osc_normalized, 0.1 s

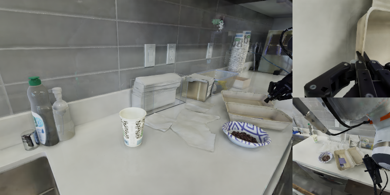R 403 -480 52, 46 30 -84, 63 56 54, 5. Camera 230 488 345, 72 -59 -36, -63 -78 2

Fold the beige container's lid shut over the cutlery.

[-0.002, 0.002, 0.026, -0.055, -0.037, -0.002, 0.99]
